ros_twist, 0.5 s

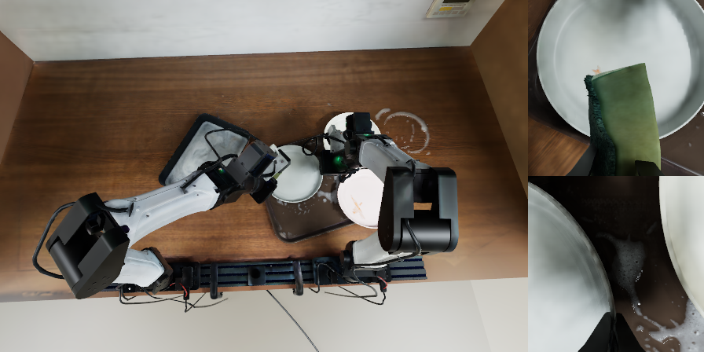R 292 -205 31, 20 34 -92, 11 -94 -32, 3. L 235 -39 95, 33 -40 -85, -77 -64 0, 18. Camera -44 -24 843, 36 -1 -93, -4 -100 -1

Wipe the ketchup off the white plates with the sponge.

right_twist: {linear: {x: 0.001, y: 0.002, z: 0.001}, angular: {x: 0.00, y: 0.00, z: 0.00}}
right_gripper: {position: 0.000}
left_twist: {linear: {x: -0.046, y: 0.041, z: 0.007}, angular: {x: 0.01, y: 0.00, z: -0.01}}
left_gripper: {position: 0.011}
